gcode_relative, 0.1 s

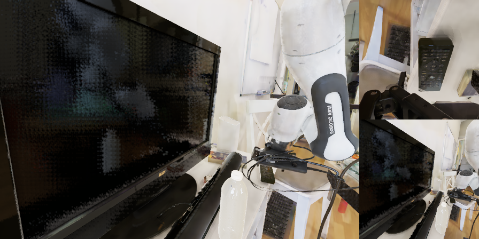R 281 284 71, 53 -7 -85, 14 99 1, 88. Camera -453 505 410, 95 22 -22, 23 -97 4

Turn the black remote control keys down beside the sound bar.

G91 G1 X6.7 Y-0.9 Z-10.7 A0.0 B0.0 C0.0 S88.2
